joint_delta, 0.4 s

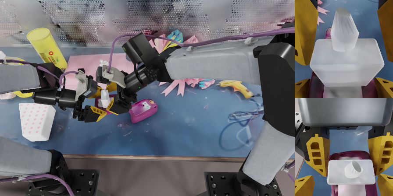R joints 48 105 71 -16 -41 -38, 225 139 141, -15 80 -58, 98 19 0, 68. L joints 11 83 40 -48 61 91, 228 167 107, 16 -86 -49, -98 -19 1, 68. Camera -77 3 562, 59 3 -81, 2 -100 -2

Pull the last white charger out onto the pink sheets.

R505511508517506505501 L500500500500500500459
